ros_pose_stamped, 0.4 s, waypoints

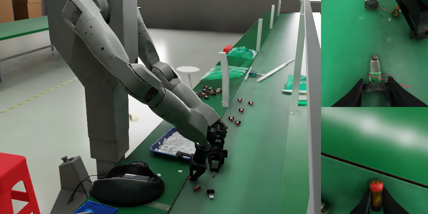R 498 -187 14, -25 -7 -97, -29 96 0, 15. L 574 -85 17, 5 -84 -53, -100 -6 0, 32. Base. Camera 807 -1601 876, -29 89 -34, 95 31 0
right_pose: {position: {x: 0.4981, y: -0.1868, z: 0.0141}, orientation: {x: 0.143, y: -0.981, z: 0.018, w: 0.130}}
right_gripper: {position: 0.0153}
left_pose: {position: {x: 0.5744, y: -0.0850, z: 0.0174}, orientation: {x: 0.639, y: -0.598, z: 0.351, w: 0.332}}
left_gripper: {position: 0.0318}
base: {forward: 0.0000, left: 0.0000, turn_left: 0.000}

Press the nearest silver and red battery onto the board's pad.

right_pose: {position: {x: 0.4981, y: -0.1845, z: 0.0141}, orientation: {x: 0.144, y: -0.981, z: 0.018, w: 0.129}}
right_gripper: {position: 0.0321}
left_pose: {position: {x: 0.5744, y: -0.0850, z: 0.0175}, orientation: {x: 0.639, y: -0.598, z: 0.351, w: 0.331}}
left_gripper: {position: 0.0000}
